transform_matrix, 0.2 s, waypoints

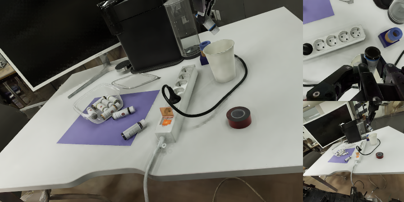R 632 -370 206, 26 42 -87, 88 -48 4, 22. Camera 35 -421 374, 76 39 -52, 21 -90 -38
matrix: 0.401 0.877 0.264 0.632 0.770 -0.479 0.421 -0.370 0.496 0.035 -0.868 0.206; gripper: 0.022

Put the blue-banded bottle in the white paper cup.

matrix: 0.458 0.852 0.254 0.638 0.743 -0.524 0.417 -0.379 0.488 -0.002 -0.873 0.205; gripper: 0.000
